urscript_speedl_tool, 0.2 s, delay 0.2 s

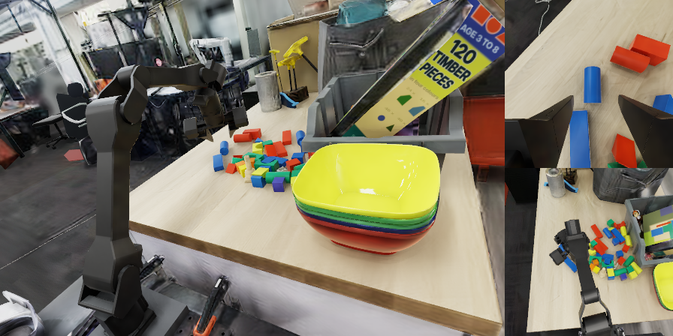R -162 287 800, -6 84 53, 99 1 10, 53. Camera 353, -10 46 88, 98 21 0

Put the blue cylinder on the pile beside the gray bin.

speedl(in_tool([0.001, -0.003, 0.037, 0.00, 0.00, 0.00]), a=5)
rq_move(94)
